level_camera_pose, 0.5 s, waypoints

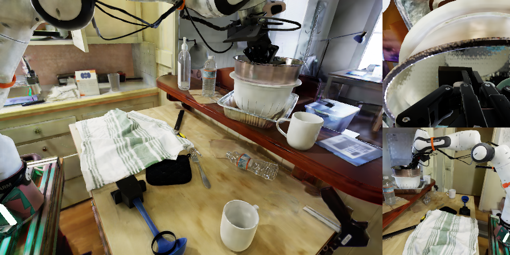R 267 136 730, 40 91 14, -58 13 80, 10. Camera 489, 2 46 89, 100 -4 0
R567534432540591514442513580010

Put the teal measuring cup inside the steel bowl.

R569543432540591509444517581000
